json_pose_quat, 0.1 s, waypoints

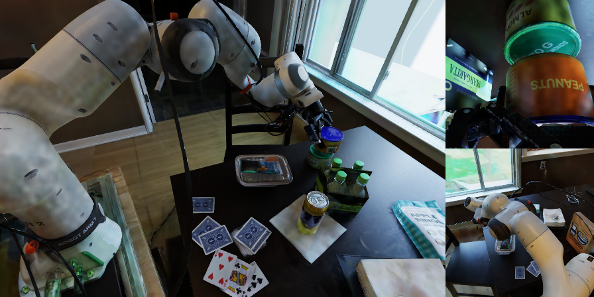R 802 -67 109, 20 -61 -77, 95 31 0, 85. Camera 161 -405 629, 38 66 -65, 85 -52 -3
{"arm": {"position": [0.802, -0.067, 0.109], "rotation": [0.277, 0.552, 0.760, -0.201], "gripper": 0.085}}

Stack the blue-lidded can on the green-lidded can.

{"arm": {"position": [0.800, -0.067, 0.111], "rotation": [0.275, 0.551, 0.762, -0.202], "gripper": 0.046}}
